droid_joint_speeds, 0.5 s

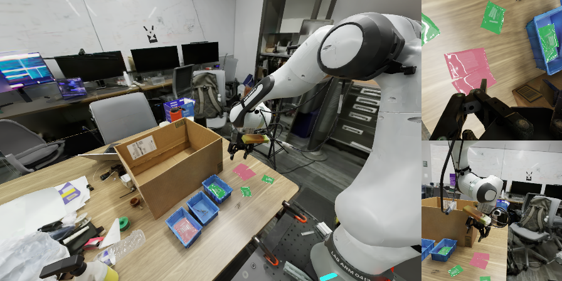R joints -31 23 16 -124 13 140 -8, 525 -95 136, -5 29 -96, 33 91 26, 76. Camera 99 395 738, 65 -47 -59, -62 -79 -5

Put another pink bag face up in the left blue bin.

[-0.13, 0.63, -0.25, 0.94, 0.34, -1.00, 0.89, 0.06]
